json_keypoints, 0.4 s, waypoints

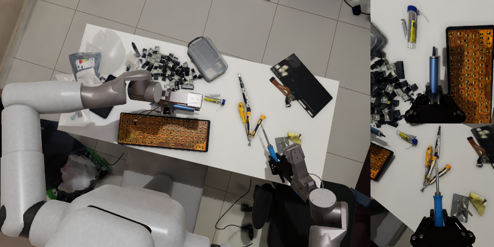R 275 -409 78, 42 35 -84, 58 -81 -5, 19. L 380 -5 49, 1 -28 -96, -100 -8 1, 19. Camera 238 -92 1024, 9 3 -100, 23 -97 -1
{"right": {"points": [224.8, -451.0, 178.5, 264.1, -393.0, 79.1, 286.7, -424.8, 77.2]}, "left": {"points": [378.5, 28.0, 164.2, 360.2, -7.0, 49.2, 399.5, -3.9, 48.7]}}

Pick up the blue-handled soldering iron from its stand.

{"right": {"points": [200.4, -495.8, 166.0, 262.0, -451.2, 72.6, 271.2, -468.9, 72.3]}, "left": {"points": [381.2, 32.3, 146.8, 370.4, -4.7, 32.7, 390.2, -2.1, 31.8]}}
